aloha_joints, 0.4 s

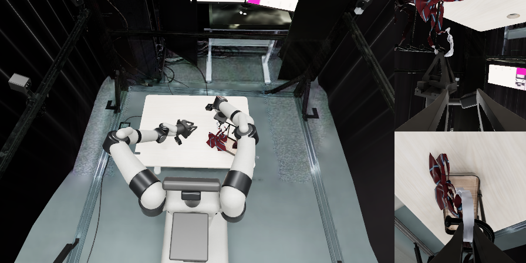R joints -85 14 -91 -53 46 52 -50, 527 -147 204, -1 0 -100, 85 -52 -1, 9. L joints -86 38 -111 -92 -88 21 10, 465 18 252, 52 -74 -42, 78 62 -12, 31. Camera -199 -27 1287, 52 2 -85, 3 -100 0
[-1.495, 0.666, -1.941, -1.611, -1.532, 0.372, 0.168, 0.34, -1.481, 0.241, -1.586, -0.925, 0.805, 0.906, -0.881, 0.10]

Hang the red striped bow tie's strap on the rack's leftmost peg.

[-1.495, 0.666, -1.941, -1.611, -1.532, 0.372, 0.168, 0.35, -1.480, 0.238, -1.583, -0.921, 0.810, 0.914, -0.876, 0.21]
